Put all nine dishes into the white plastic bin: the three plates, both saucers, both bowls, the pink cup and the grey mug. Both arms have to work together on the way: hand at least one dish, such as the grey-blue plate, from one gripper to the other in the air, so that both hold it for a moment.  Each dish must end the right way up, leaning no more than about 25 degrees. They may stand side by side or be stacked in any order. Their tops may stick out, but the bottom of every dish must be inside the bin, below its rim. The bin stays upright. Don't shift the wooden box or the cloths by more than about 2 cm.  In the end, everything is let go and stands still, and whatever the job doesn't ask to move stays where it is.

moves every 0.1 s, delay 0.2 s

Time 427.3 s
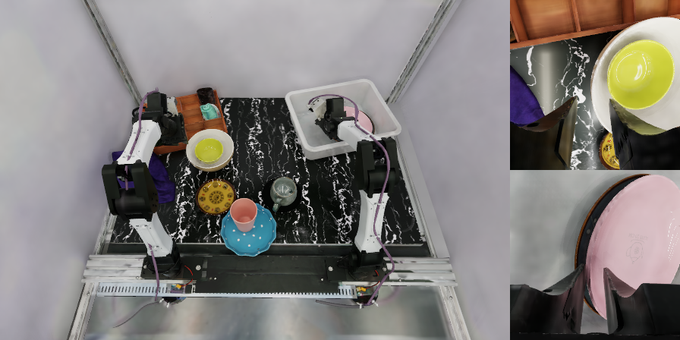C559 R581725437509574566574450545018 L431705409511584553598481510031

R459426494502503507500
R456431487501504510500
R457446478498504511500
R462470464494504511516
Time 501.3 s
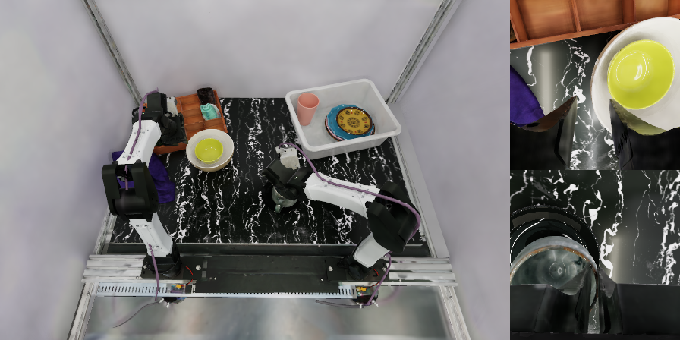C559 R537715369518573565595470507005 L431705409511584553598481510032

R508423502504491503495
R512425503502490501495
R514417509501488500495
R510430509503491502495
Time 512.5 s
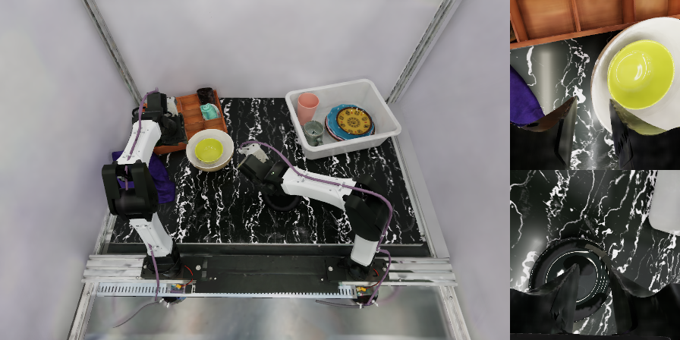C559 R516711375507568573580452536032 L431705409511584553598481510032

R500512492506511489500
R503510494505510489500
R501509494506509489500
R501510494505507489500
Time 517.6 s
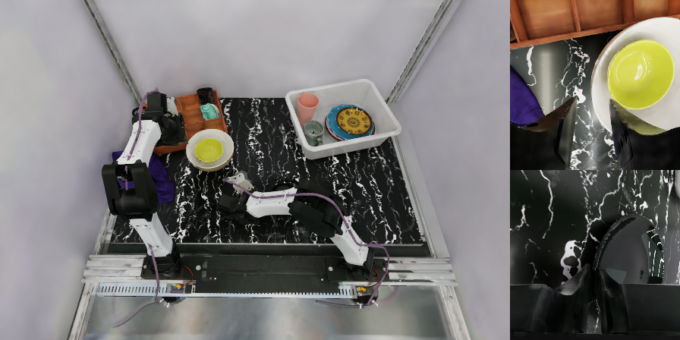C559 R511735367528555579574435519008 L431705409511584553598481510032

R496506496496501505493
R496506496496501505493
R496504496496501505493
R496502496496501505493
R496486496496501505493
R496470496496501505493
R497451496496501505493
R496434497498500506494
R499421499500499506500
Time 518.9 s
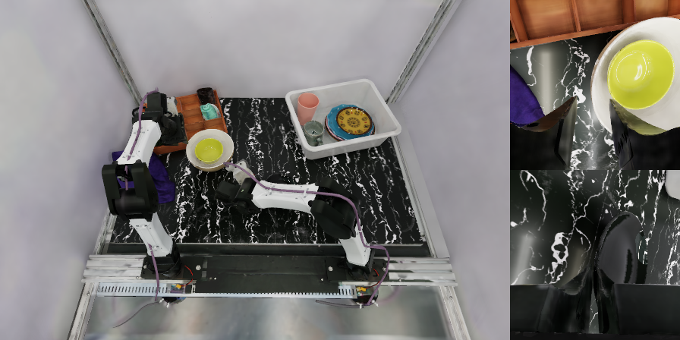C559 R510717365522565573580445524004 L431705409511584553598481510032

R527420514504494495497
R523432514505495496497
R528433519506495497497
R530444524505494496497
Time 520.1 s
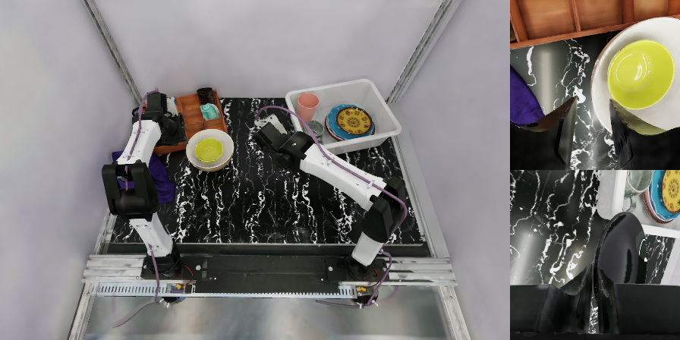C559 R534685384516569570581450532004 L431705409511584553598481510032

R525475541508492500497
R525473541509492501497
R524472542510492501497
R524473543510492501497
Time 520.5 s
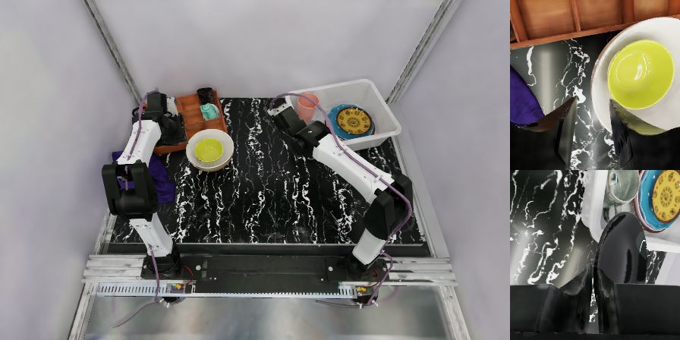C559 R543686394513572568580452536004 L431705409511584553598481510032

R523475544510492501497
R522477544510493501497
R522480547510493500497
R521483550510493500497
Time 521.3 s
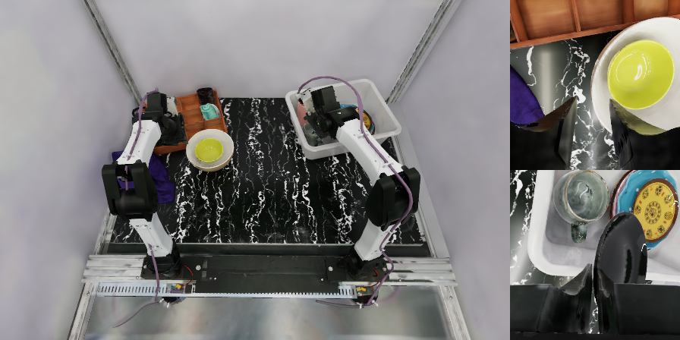C559 R562689410505575566580458542004 L431705409511584553598481510032

R522485552513493500497
R523487552513493499497
R522487551514493499497
R521489551514493499497
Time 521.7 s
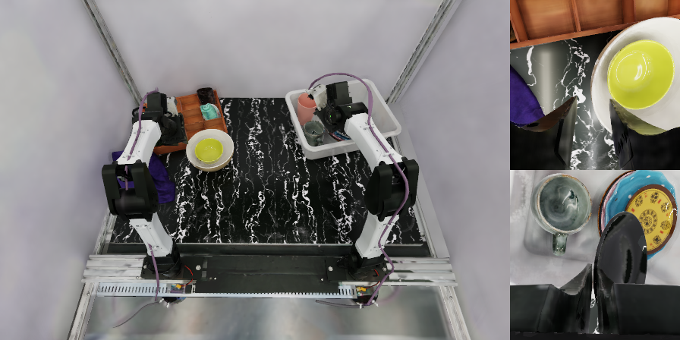C559 R572695420500576565581462545004 L431705409511584553598481510032

R522491550514493498497
R522491551514493498497
R521491549514494498497
R515485543514494497497
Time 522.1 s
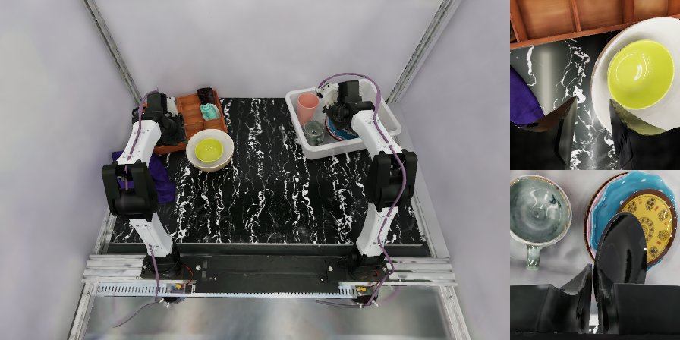C559 R579701427497577564581464547004 L431705409511584553598481510032

R512482539515495497497
R509479537515495496497
R509477537515495496497
R510478536515496496497
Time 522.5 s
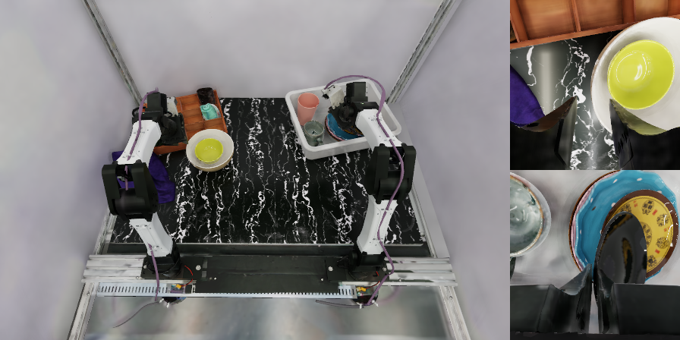C559 R585708433494577563580466549004 L431705409511584553598481510032

R510478534514497496497
R507477530514497496497
R505478528513497496497
R504480527512497496497
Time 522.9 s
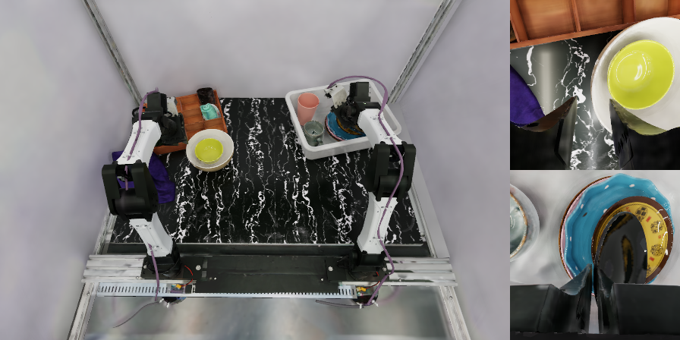C559 R588709436493576565580465549004 L431705409511584553598481510032

R505482527511497496497
R506483528511497496497
R506484526511497496497
R504483523510498497497
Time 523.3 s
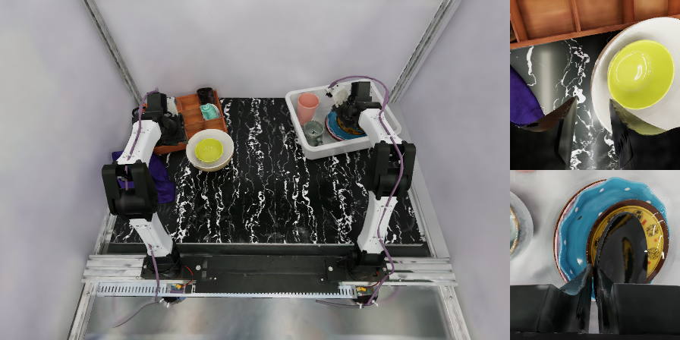C559 R589709438492575566579465549004 L431705409511584553598481510032

R503483521510498497497
R502483520509498497497
R502483520509498496497
R502483520509498496497
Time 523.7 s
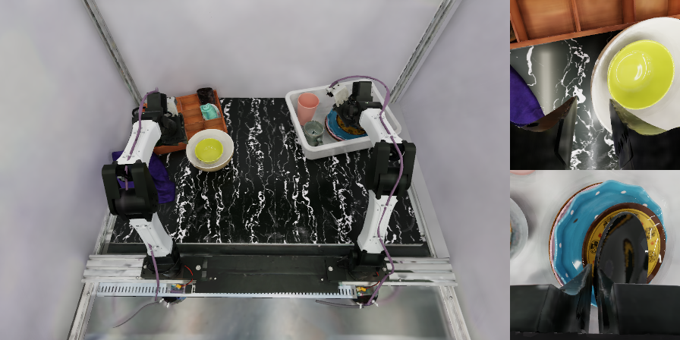C559 R590710439491574567579464550004 L431705409511584553598481510032

R502483520509499496497
R502483518509499497497
R502483514508499497497
R501484510507500498497
R501487507505500498497
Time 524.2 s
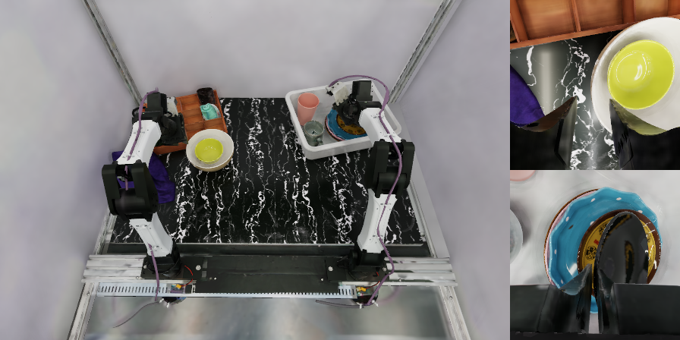C559 R590709442491572569578462550004 L431705409511584553598481510032

R501491504503500499497
R500494501
R500496499
R500498498
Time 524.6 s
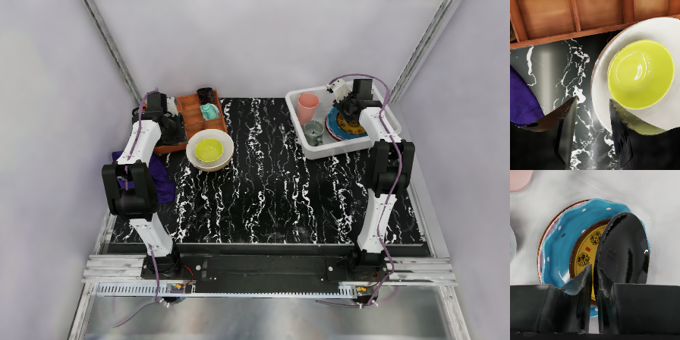C559 R590706445491569572577459548004 L431705409511584553598481510032

R500499498
R500499498
R500499498
R500499498
R500499498
R500499498
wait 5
R500508495 L502510501
R500516492 L504521501
R500520492 L505527501
R500516496 L505530501
R501505501503501500497 L506526504500500500492
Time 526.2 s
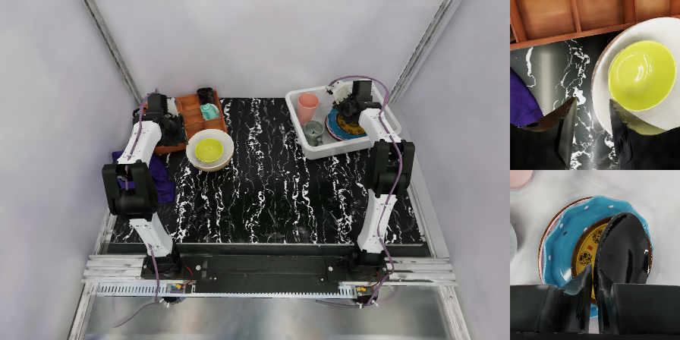C559 R590710443491570571577459549004 L431707409511584553598481510032

R501505501 L507526506501500500492
R499514500501501500514 L507528505500500500490
R497523499501501500510 L506530504500500501495
R496530498501501500511 L506528504
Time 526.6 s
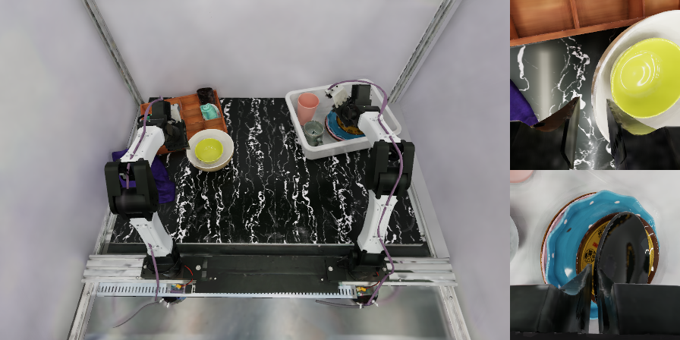C559 R590711442491569572577459549004 L433714408511584553598481510024

R496534496 L506526504
R498528497 L505519504
R498524499 L503514503
R497519499 L501509503500499500479
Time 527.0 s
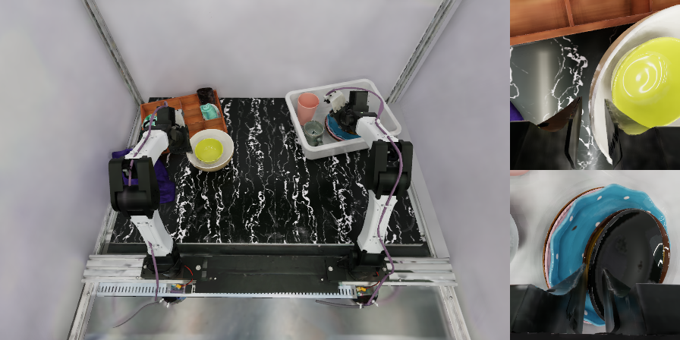C559 R590717441492568572577458548015 L434720409512584552598481509021

R497517498 L501508502500499500479
R497516498 L501509500499499500488
R497516497 L502509500
R497516497497501501500 L502509500
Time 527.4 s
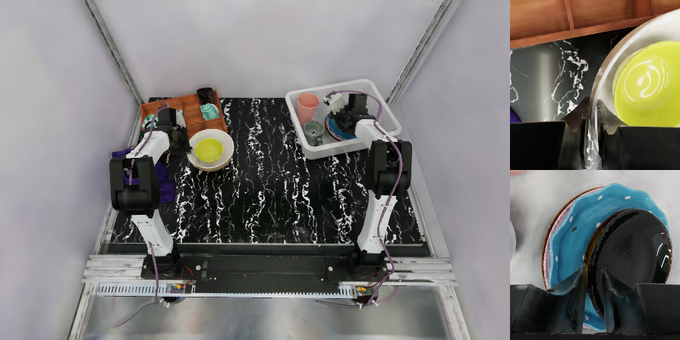C559 R590718442493567574576456547015 L434721409511584553598481509005

R498516497497501501500 L502508500
R499515497497501501506 L502508500
R499514498497501501506 L502508500
R495502495497501501500 L502508500
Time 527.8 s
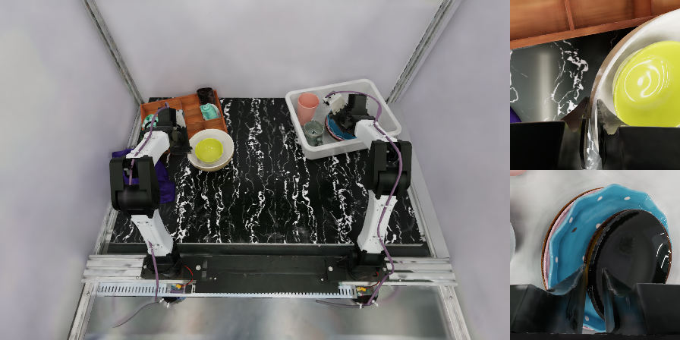C559 R590719442493566574576456547016 L434721409511584553598481509005

R490491493497500501500 L502508500
R485478491497500502500 L502508500
R481465489497500502500 L502508500
R483461490 L502508500
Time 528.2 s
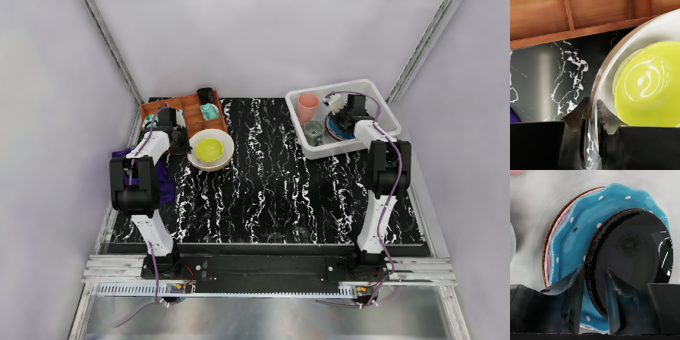C559 R589719442494567574577456547020 L434721409511584554598481509005

R482451491 L502508499
R481450490 L502508500
R479452488496500502500 L502508499
R482465487495500502500 L502508499
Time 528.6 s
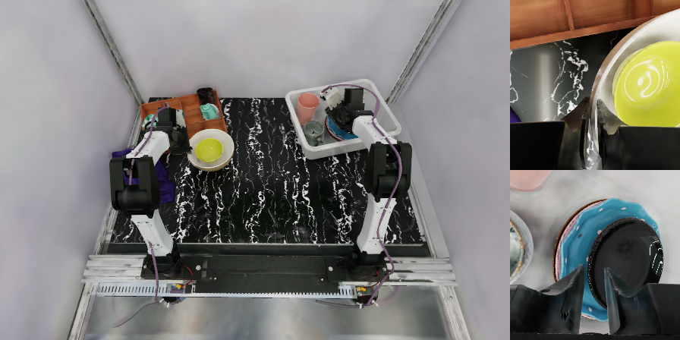C559 R585709441493566575576455546020 L434721410511584554598481509005

R481471480495500502500 L502506499
R480476474494501501500 L502504499
R475474470494501501511 L502491494
R470469468496501501511 L502477490
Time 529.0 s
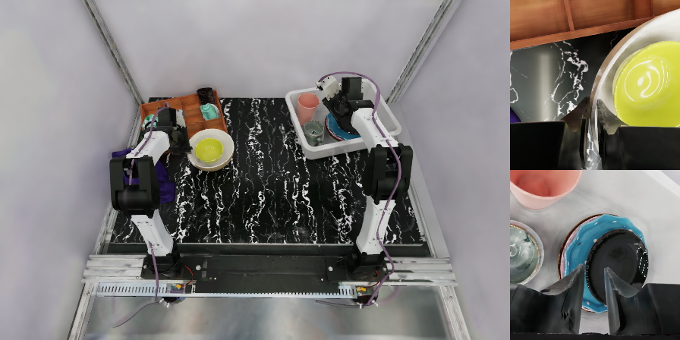C559 R579698441493565575576455546020 L434721410511584554598481509005

R469467467497500502508 L502463486
R471468466497500502500 L503449483
R481477472496500502500 L502448486
R484485474495498502500 L508435492504501499496
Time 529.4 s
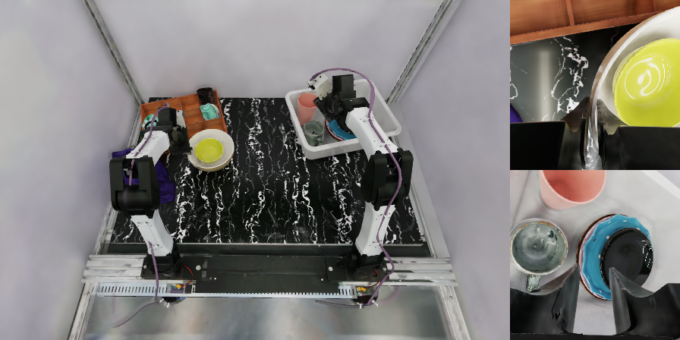C559 R570691434492566575576455548031 L434721408510585551598482511005

R485489475494496502500 L514423502508502498496
R489492479495496502500 L514425509511502497496
R491493482496497502500 L514430514514502496496
R488490481496495502500 L515426516516501494496
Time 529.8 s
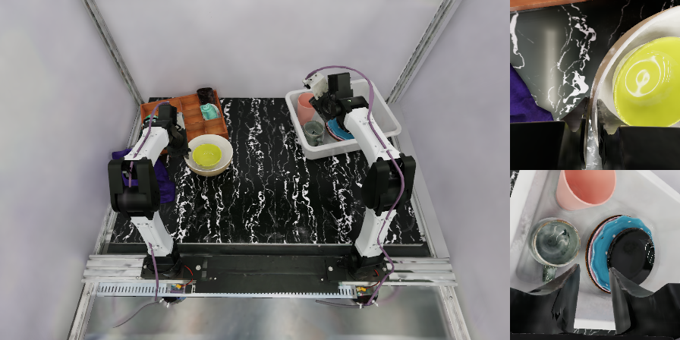C559 R565686429491567574575456549031 L434717401506591541598488513005

R489494482495495502500 L513431513515501494496
R479492474494489503500 L524425513515501494496
R481492477494490503500 L524432515517501493496
R475487471494485503500 L533430513516501493496
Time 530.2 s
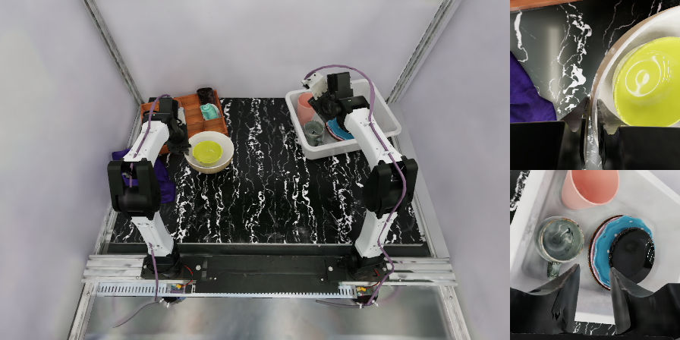C559 R563684427489567574574456551031 L435711401505592540599489513005

R470485466493481503500 L541433510515500492496
R474488470494483503500 L534435510515500493496
R470485467494480503500 L540436510516499492496
R468484464494478504500 L543441509516499492496
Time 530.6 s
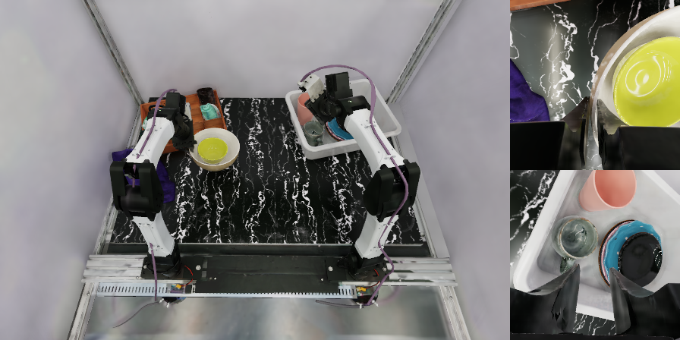C559 R558681422481568570570459559031 L442706402505591540599490510005

R464483460493474504500 L547442507515498492496
R460482456492471505500 L554443507516499492496
R459483454492470505500 L556443507516498491496
R459486452491469505500 L555446508516497490496
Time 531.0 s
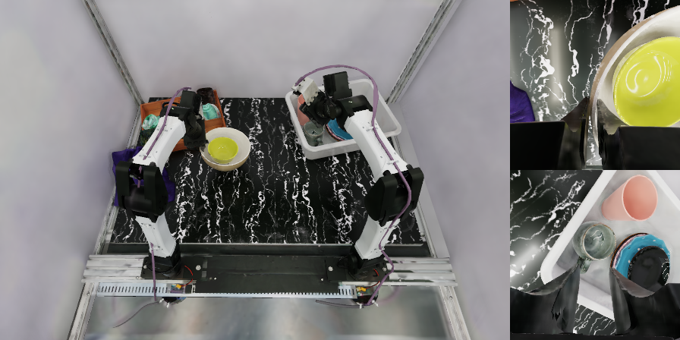C559 R550677415467570564560463571031 L452703400504591540599492509005

R458489450491469505500 L553449508515496490496
R458490449490468505500 L552452510514496490496
R459492448490468505500 L551455511513496490496
R459493447490469506500 L551457511513496490496
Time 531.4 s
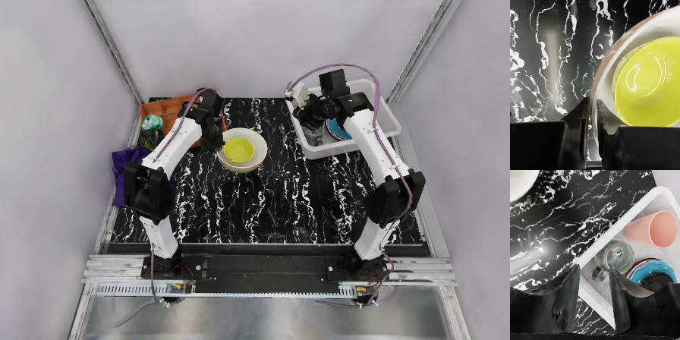C559 R539673407450570551542467585031 L467700397505591542599492506005

R460498447490469505500 L551457510513496489496
R460502447489470505500 L538456511513496489496
R460502447489470505500 L526455513513496488496
R461504449489472505500 L514454516514495488496
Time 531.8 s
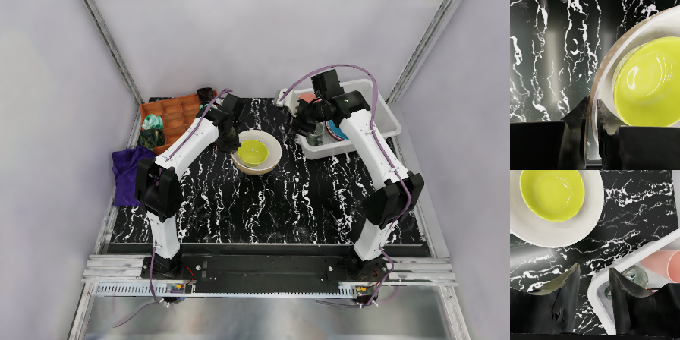C559 R528670396437569534520471594031 L480701395504591542600493506005

R464507452489474504500 L509454517514496489496
R472510461489479503500 L509453518514496489496
R476512466489483502500 L510453518514497488496
R480512470489487502500 L510455517513497488496
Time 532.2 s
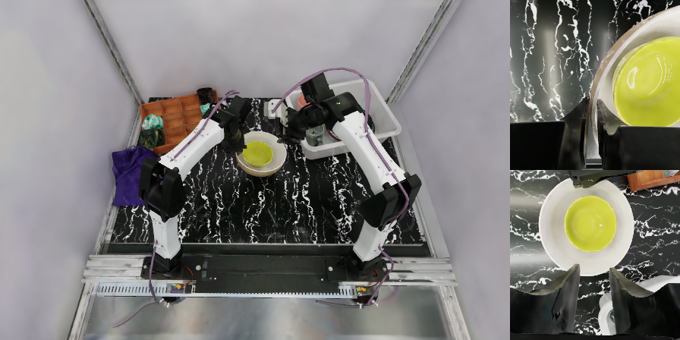C559 R517669385428568518498473596031 L483701394503591542600494507005

R482513472489489501500 L509460515512498490496
R483513473489490501500 L507468510510499492496
R487514476489491501500 L505476506507500493496
R489515478489492500500 L505485503505501495496
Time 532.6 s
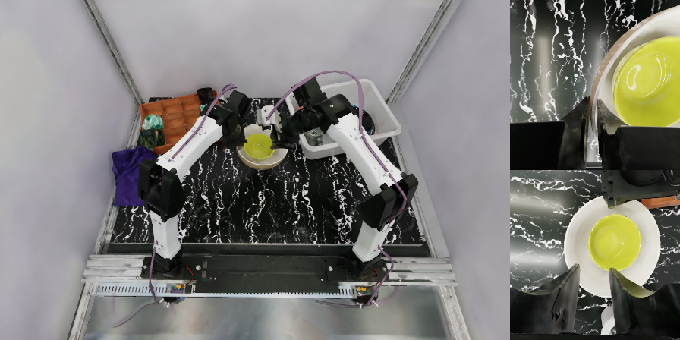C559 R512669381426567510490474596031 L484695397506588548599488509005

R490515479490492500500 L504494503502501497496
R490515479490492500500 L504501503
R489515478490492500500 L503504503
R489514479490493500500 L502505503
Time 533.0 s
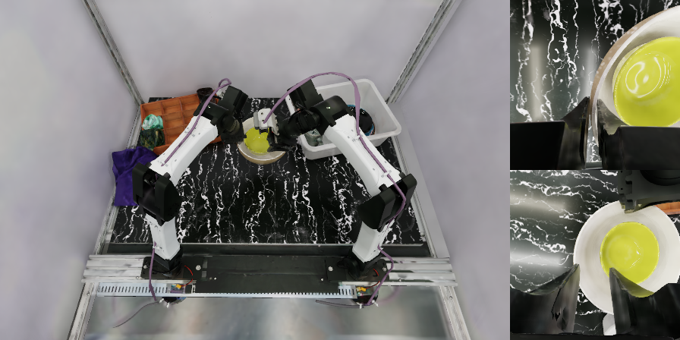C559 R509669378426566506486475596031 L485689398511585552598482508005

R491513482491493500500 L502504503
R493511484491494501500 L502505503
R496511486491495501500 L501505502
R496511487491495501500 L501505502
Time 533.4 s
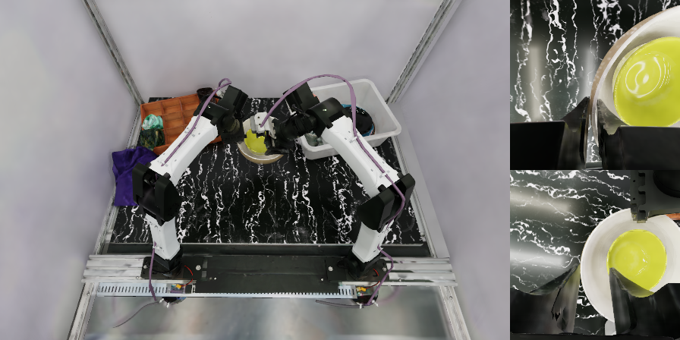C559 R507670376426567504484476596031 L485689398511584553598482508005

R497510487491496500500 L501506501
R497509487492496500500 L501506501
R497509488492496500500 L500506501
R498509490493497499500 L500505500
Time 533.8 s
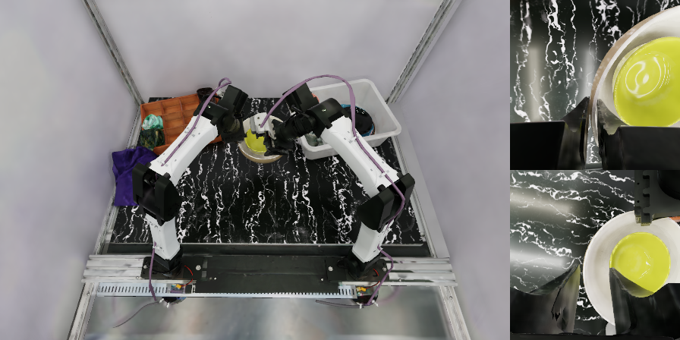C559 R507671375425566502483477596031 L485688398511584553598482508005

R499509492494498499500 L500502500
R500506495496499499500
R501502497
hold
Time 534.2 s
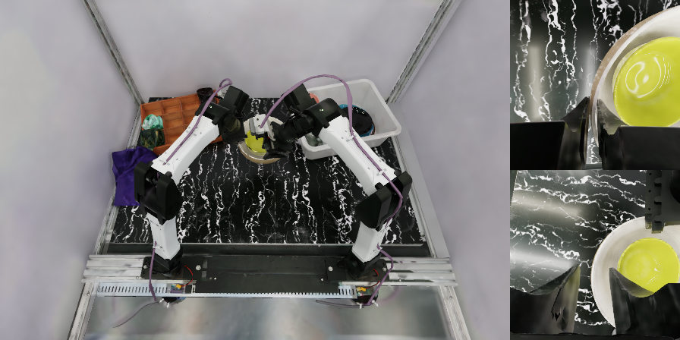C559 R506673373425566496480483597031 L485690399511585552598483508005

hold
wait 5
R500513504
R500526506
R500530508
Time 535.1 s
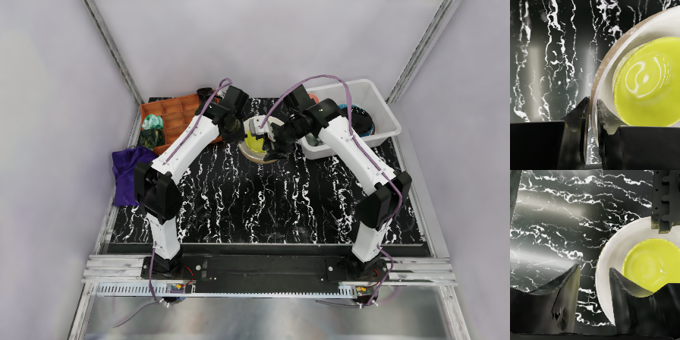C559 R506674372425566495480485597031 L485690399511585552598482508005

R498520511505500502500
R496508514508500504500
R497507513507501504500
R498507513506501504492
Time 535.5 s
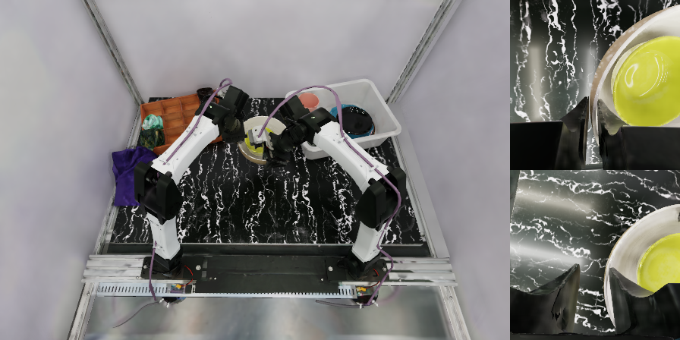C559 R506687372427568491479490597031 L485690399511585552598483508006

R499506512506501504492
R499502510505501503494
R500502508504501503500
R500500507504501502500
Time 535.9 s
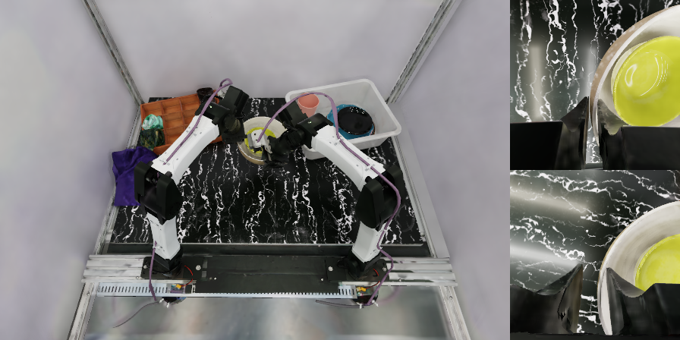C559 R505691374427568492478487597024 L485690398510585552598483508006

R501501507503501502500
R501501507503501502500
R501500507503501502500
R501501507503501502500
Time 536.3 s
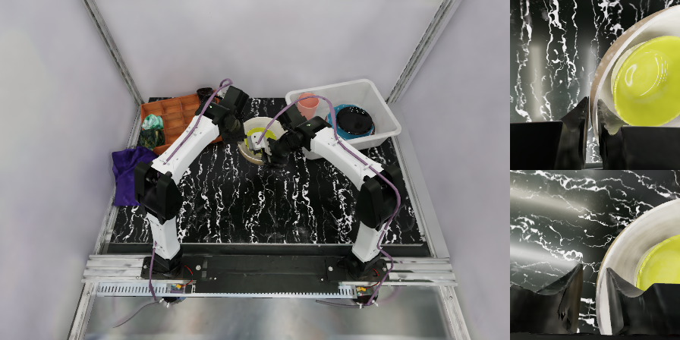C559 R505694374426567493478486597024 L485690398510585552598483508006

R501500506502501502500
R501499506502501502493
R502498505502501502493
R502497504501501501494
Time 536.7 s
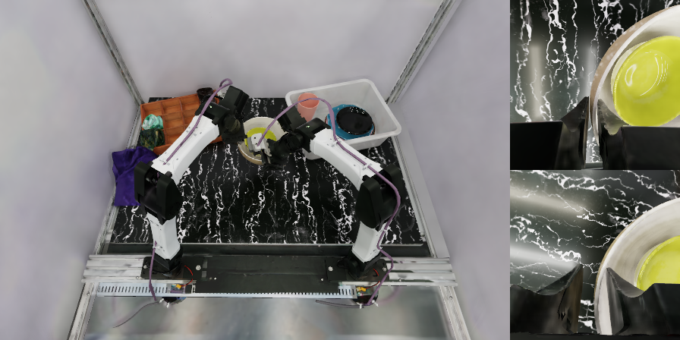C559 R505695375426567493478485596023 L485690398510585551598483508006

R502498502
R503497502
R503497502
R503497502500501501483
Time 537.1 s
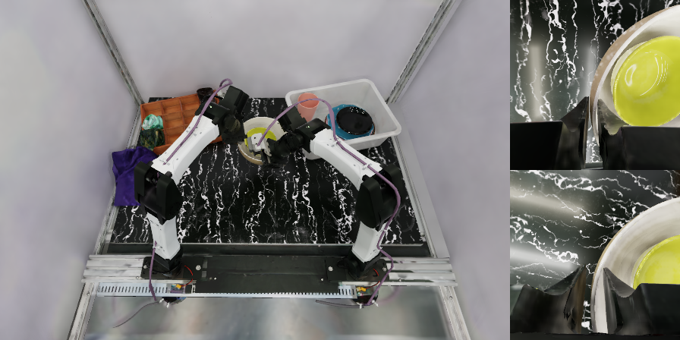C559 R504695376426567494478484596017 L485690398510585551598483508006

R502497502500501501483
R503498500499501500490
R501500497498501499493
R501500497498501499493
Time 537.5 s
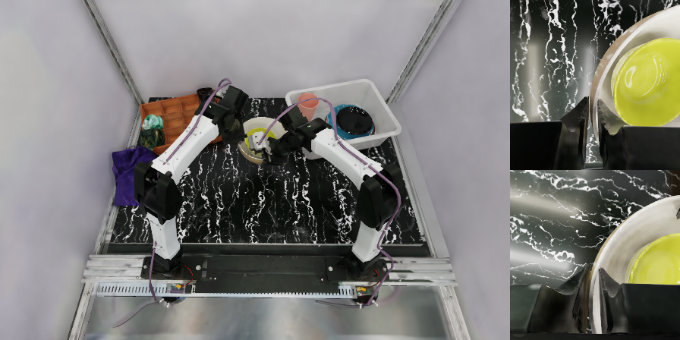C559 R505695377425566496479482596008 L485690398510585551598482510006

R501500497498501499493
R501500497
R501500497
R501500497
R501500498
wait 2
R501496499 L499502500
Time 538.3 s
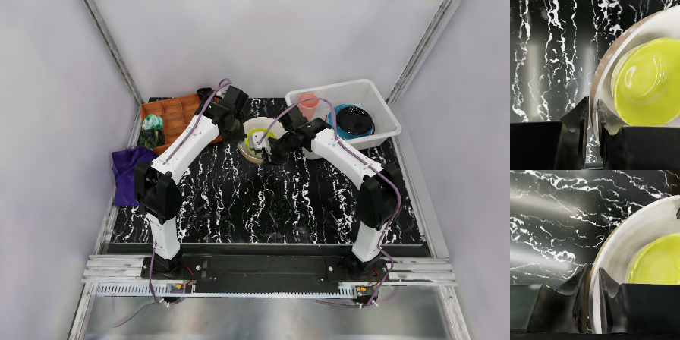C559 R505695377425566496479482596008 L485690398511585551598482510006

R501492499 L499504500
R501488499 L499506500501501501518
R501486499 L498508500501501501518
R499486500 L496510498500500502516
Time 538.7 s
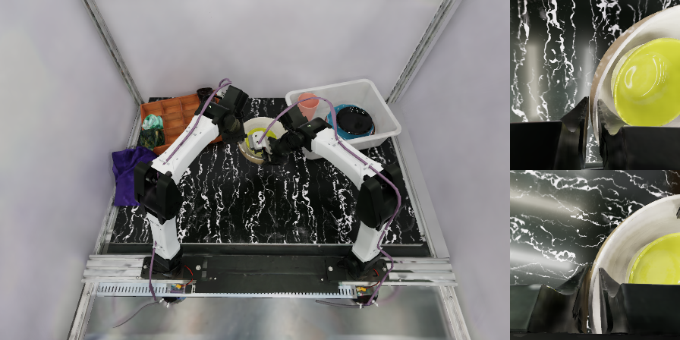C559 R505694377425566496480484597008 L486690399512585552598481509007

R489477510510496506493 L488524486491499507500
R481467524519494512493 L480529477483498512500
R476462532525494515493 L476525473479498514500
R475462533525493515493 L473517471478498515500
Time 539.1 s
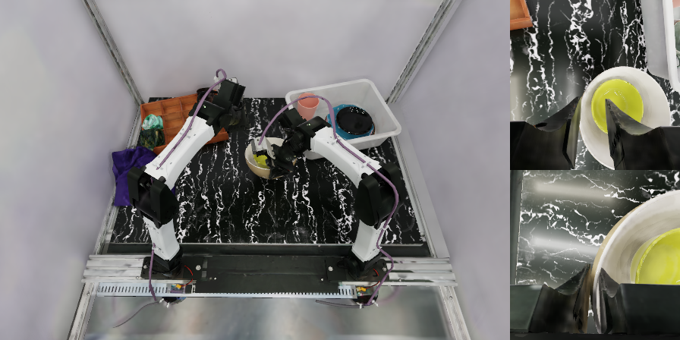C559 R512700368434573484485508599007 L490677406522571567595469502023

R475463533525493515493 L472519469475498516500
R475463533526493515493 L469530468471498518500
R475464533525493515493 L468541469468498520500
R480455542525496515493 L457559464466497520500
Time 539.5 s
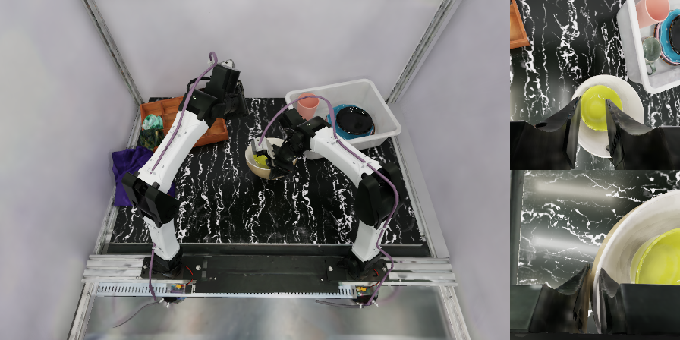C559 R512699368434574484485508599007 L490658406526563574593464498023

R481459539523497514493 L460572464466498520500
R483466535520497512493 L464579465466498520500
R485477528517496510493 L473572467469498518500
R487484524515496509493 L479564468472498516500
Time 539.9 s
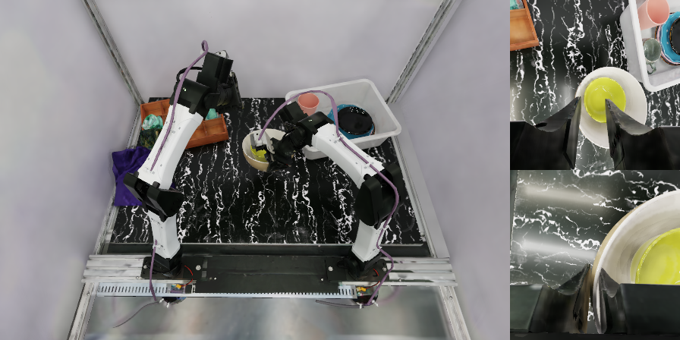C559 R509692372431571490484498599007 L485655405523567571594467501023

R488485524515496509493 L479563469473498515500
R491473534515499509493 L467564465473498515500
R491473534515499509493 L468559465474498514500
R492472533514500509493 L469545466478498512500
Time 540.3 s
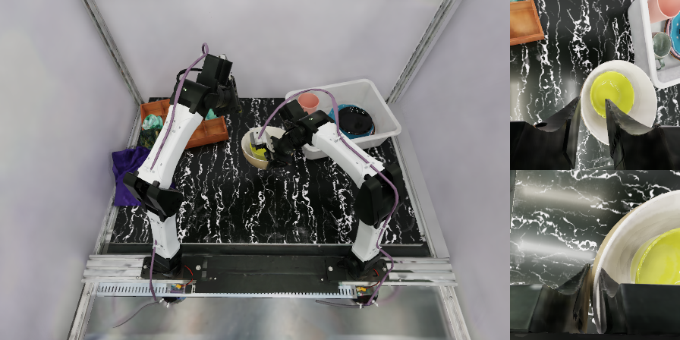C559 R509692372431571489483498599007 L484658404522570569595469501023

R499472533513504507493 L463529467484499509500
R505471536510508506493 L455529462485499508500
R513469542509512505493 L444532460484499508500
R520469548509516505493 L443530464486499507500
